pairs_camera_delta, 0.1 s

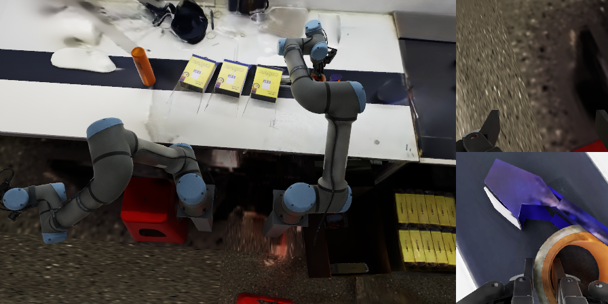R 494 -409 1707, 34 56 76, -56 77 -31, 20. L -877 227 1377, -46 21 87, 39 -83 40, 88. Camera 1475, 0 -37 -93

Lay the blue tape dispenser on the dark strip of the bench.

R: position x=+0 y=+0 z=+0 grip=-15 | L: position x=+0 y=+0 z=+0
